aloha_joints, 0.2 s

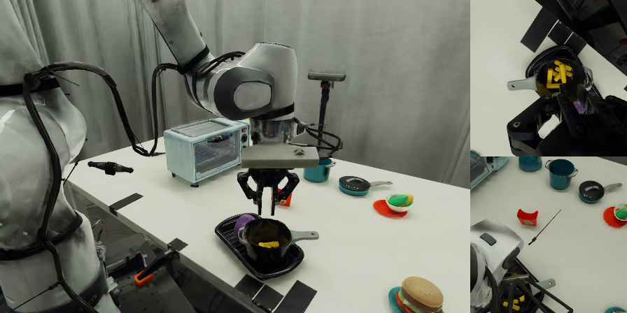R joints -26 -10 24 -156 9 148 -60, 394 -24 164, 0 0 -100, -77 64 0, 25. Camera 26 -385 496, 57 73 -37, 79 -61 0
[-0.455, -0.170, 0.415, -2.731, 0.158, 2.585, -1.055, 0.28]

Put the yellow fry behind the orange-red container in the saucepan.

done
